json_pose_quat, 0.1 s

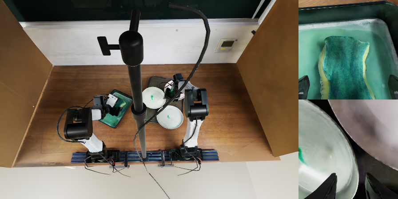R 389 -158 44, 13 38 -92, -30 -87 -40, 30. L 342 195 42, 60 -42 -68, -56 -83 1, 89. Camera -169 -26 1000, 50 -1 -87, -2 -100 0
{"right": {"position": [0.389, -0.158, 0.044], "rotation": [0.201, -0.965, 0.163, -0.031], "gripper": 0.030}, "left": {"position": [0.342, 0.195, 0.042], "rotation": [0.122, 0.875, -0.269, 0.383], "gripper": 0.089}}

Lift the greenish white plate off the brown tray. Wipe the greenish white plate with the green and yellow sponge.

{"right": {"position": [0.378, -0.157, 0.028], "rotation": [0.196, -0.967, 0.161, -0.018]}, "left": {"position": [0.347, 0.198, 0.030], "rotation": [0.114, 0.884, -0.255, 0.376], "gripper": 0.088}}
